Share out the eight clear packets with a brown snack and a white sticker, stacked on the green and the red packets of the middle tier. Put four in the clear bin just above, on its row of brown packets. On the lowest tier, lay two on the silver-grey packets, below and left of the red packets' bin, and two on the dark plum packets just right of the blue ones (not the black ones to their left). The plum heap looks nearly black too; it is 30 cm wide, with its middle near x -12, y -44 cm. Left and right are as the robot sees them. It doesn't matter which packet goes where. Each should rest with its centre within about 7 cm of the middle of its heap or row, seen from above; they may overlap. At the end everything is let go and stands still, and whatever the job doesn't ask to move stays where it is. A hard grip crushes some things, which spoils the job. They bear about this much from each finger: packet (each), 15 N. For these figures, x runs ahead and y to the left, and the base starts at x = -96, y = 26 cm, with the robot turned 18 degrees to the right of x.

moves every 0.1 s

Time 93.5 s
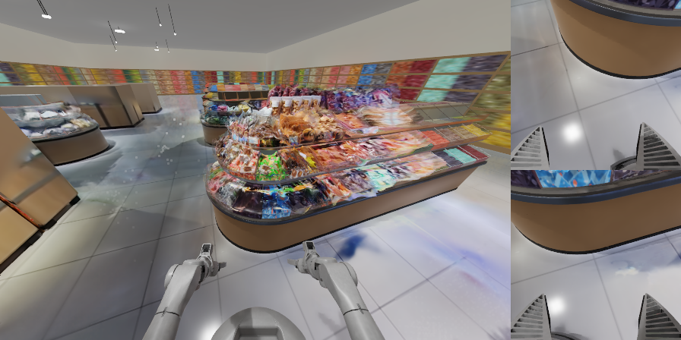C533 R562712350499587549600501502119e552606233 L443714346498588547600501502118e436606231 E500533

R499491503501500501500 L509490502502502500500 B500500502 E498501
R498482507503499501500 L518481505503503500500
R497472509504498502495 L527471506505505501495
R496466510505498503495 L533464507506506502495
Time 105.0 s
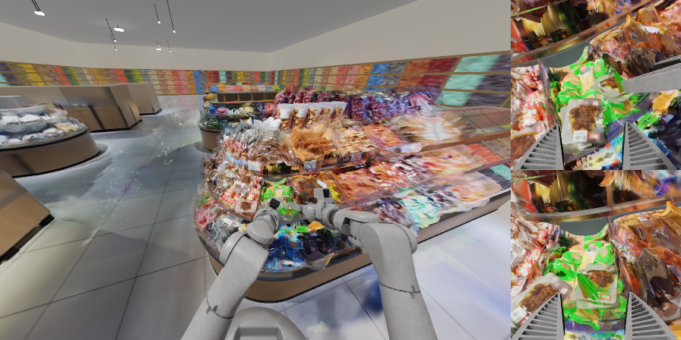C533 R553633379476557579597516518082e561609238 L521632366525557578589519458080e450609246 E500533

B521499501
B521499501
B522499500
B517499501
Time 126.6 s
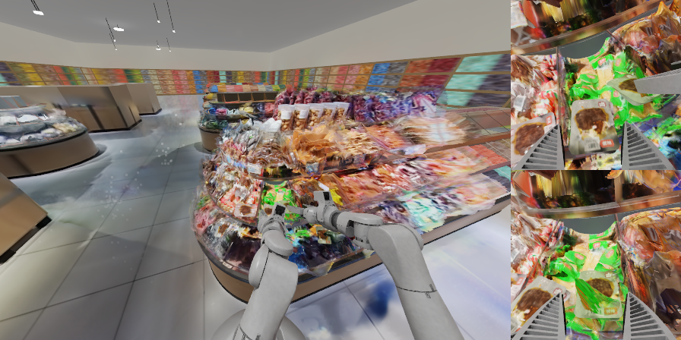C533 R551637377469557576595517526078e574609236 L519638364509557582595521475077e471606229 E500533

R499505515 L503502512501498499500
R499504515e507499510 L503503511e498502515
R499504515e508499510 L503503512500498499500e495503518
R499504514501499500500 L499504513
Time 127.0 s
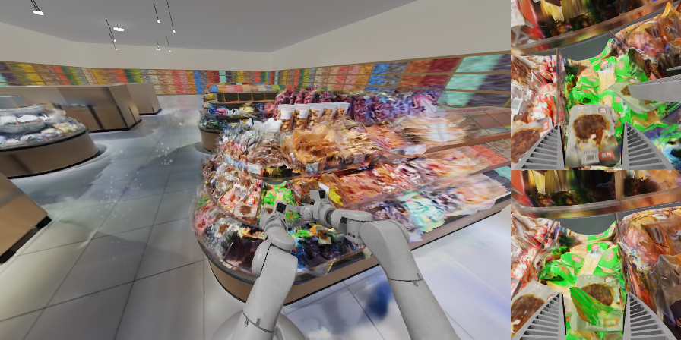C533 R550640382469557576595517526078e575609240 L521639369507556582595520478077e471606234 E500533

R499502510 L499503508
R498502509 L501502508500498500500
R497504511 L502503510
R498505514 L503503511500498499500e496501516
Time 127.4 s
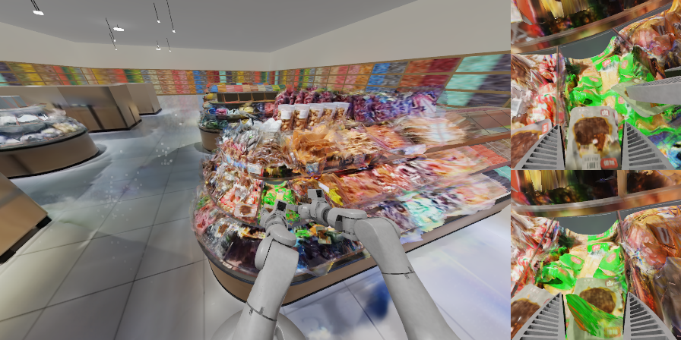C533 R549643386468557576595517527078e575609242 L521641372505557582596520480077e472606237 E500533

R499504512 L502503510e492502517
R499505510 L498505510
R498507509 L498508508
R499504506 L499505505
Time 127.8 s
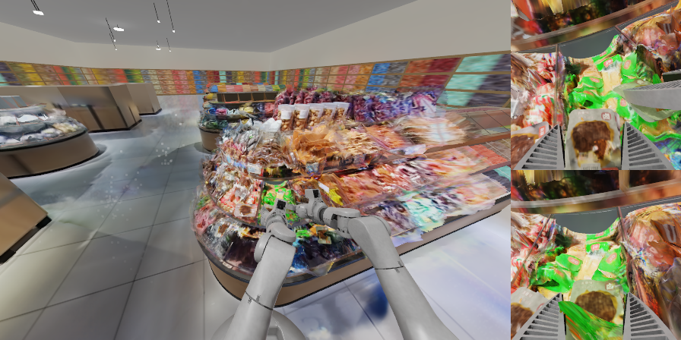C533 R548646389468557576595517527078e574609245 L521643375505557582596521480077e469607242 E500533

R500503504 L500505504
R499505503 L499507504e489503510
R498507503 L498509504e486503511
R499506503 L496507505
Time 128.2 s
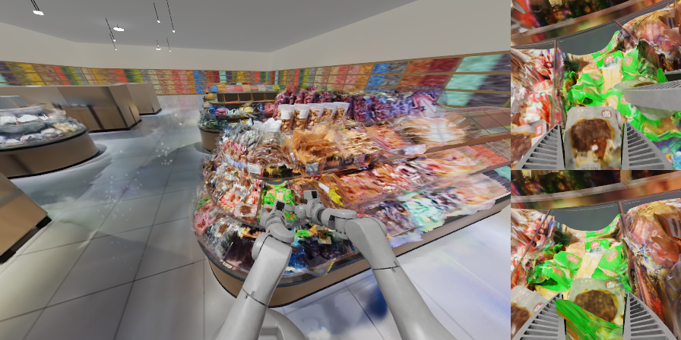C533 R547648390468557576595517527078e574609245 L521646376505557582596520480077e466607244 E500533

R500503502e504499501 L499504503
L499502502
R501499502 Le496500504
hold
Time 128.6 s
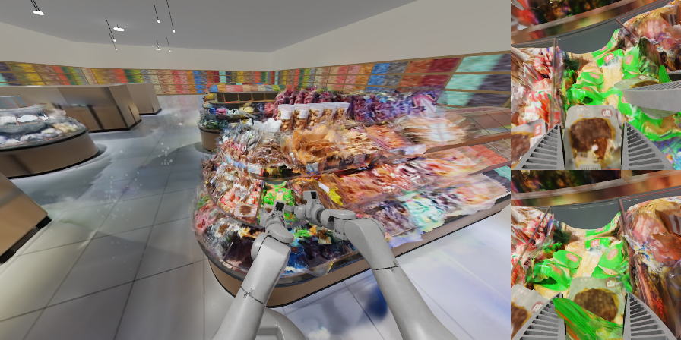C533 R547649390468557576595517527078e575609245 L520647377505557582596520481077e465608245 E500533

R501498501
hold
hold
R500500500500500500485 L501499500500499500486
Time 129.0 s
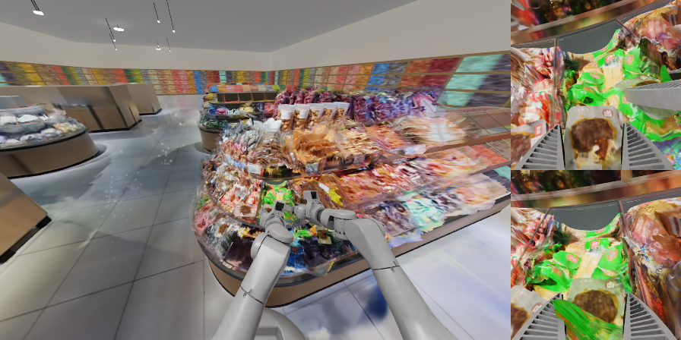C533 R547649390468557576595517527074e575609245 L520647377505556582596520481074e465608245 E500533

R500500500500500500485 L501499500500499500486
R500500500500500500494 L500500500500500500492
hold
hold
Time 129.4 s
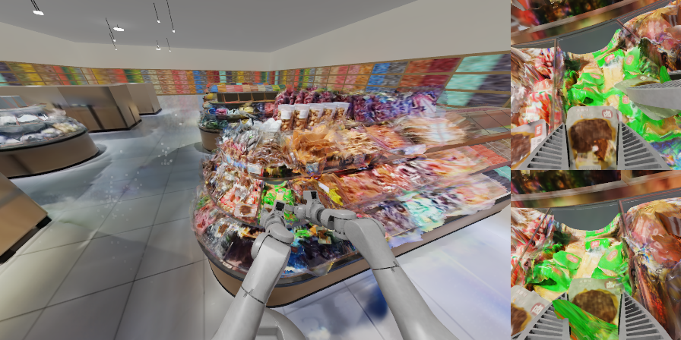C533 R547649390468557576595517527065e575609245 L520647377504556582596521481064e465608245 E500533

hold
R501492500 L502492499
R503485501 L503485498
R505482502 L504480499
R505481502 L502480499e500499509
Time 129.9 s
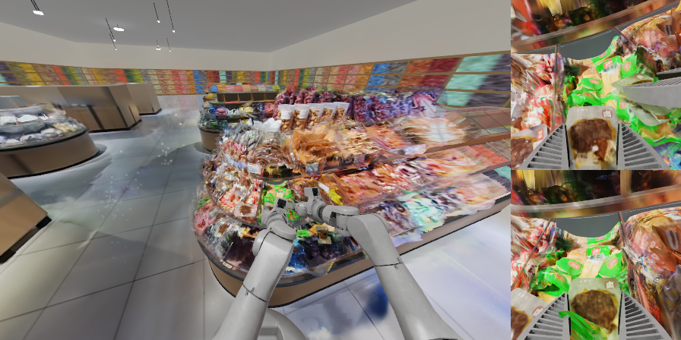C533 R547643391468557576595517527065e575609246 L522642376505557582596520481064e467607246 E500533

R503488501 L501487500e498500507
R502496501 L499495501
L499500500
hold
R502498495500501499500 L494499497
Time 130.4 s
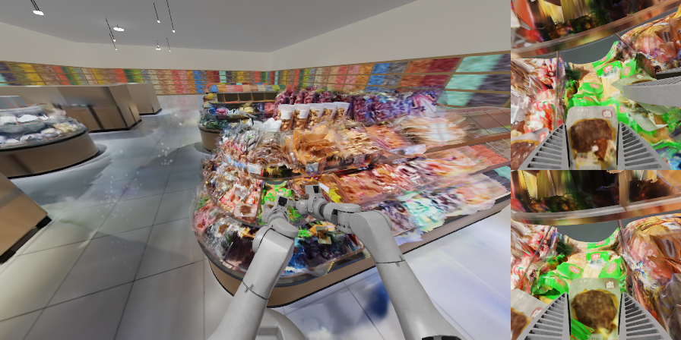C533 R548641391469556576595517527065e575609247 L522639376504556582596520481064e466607247 E500533

R503496490501502498500 L489499494500500499500
R502497487501503497500 L487500491
R503498486501504497500 L486502490500500498500
R501498485502503497500 L487502490
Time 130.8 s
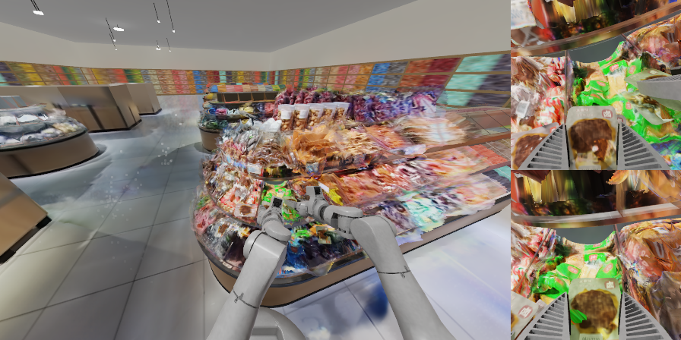C533 R549638387474555579597512523065e573609242 L517638373505556583596519481064e462608244 E500533

R500499485501503497500 L487501491499501498500e482503493
R500497486501503498500 L488501491e482503494
R500498488501502498500e501499484 L486500493500500499500
R501500487501502497500e503499483 L487502492
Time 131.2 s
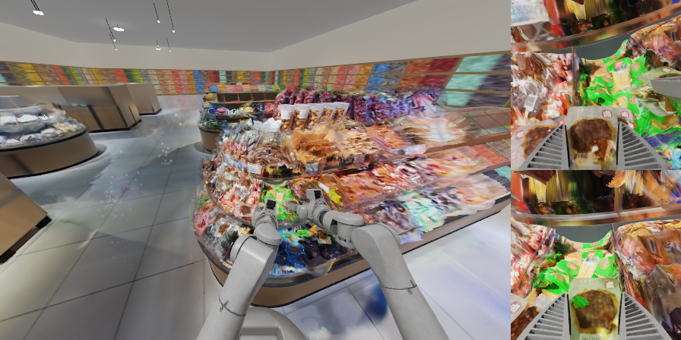C533 R550637382479554581598509519065e572609235 L512638370507556583597516480064e456609241 E500533

R502498487502502497500 L488502491499501498500
R503498487502503498500 L488501491
R504498487501503497500 L487501491500501498500
R502498487501503497500 L488501491
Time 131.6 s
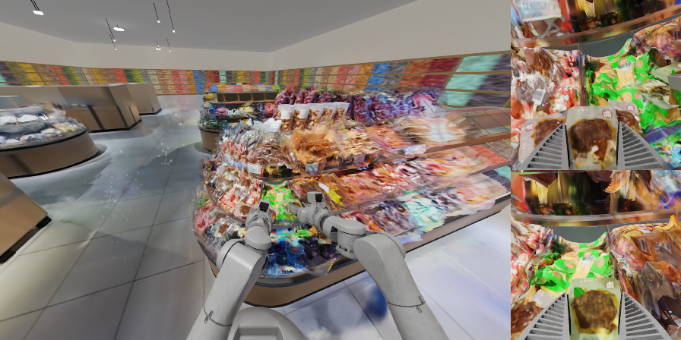C533 R551635377485553584599504515065e572609228 L507637367510556582597514479064e451610237 E500533

R503499486501503497500 L487501491499501498500
R503498486501503498500 L488501491
R502498488501502498500 L489501491499500498500
R504500490501502498500 L490502492
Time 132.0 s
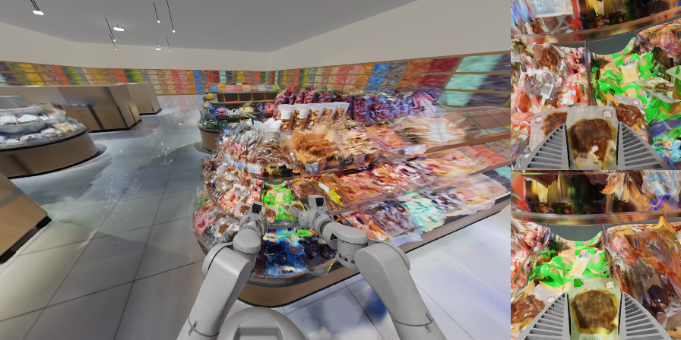C533 R553634373490552585599501511065e570608222 L502637364511556582597511479064e447610233 E500533

R508502490501503497500 L488502493500501498500
R509502490501503497500 L487502494
R508502490500502498500 L487502493500501498500
R509502490500502498500 L488502493
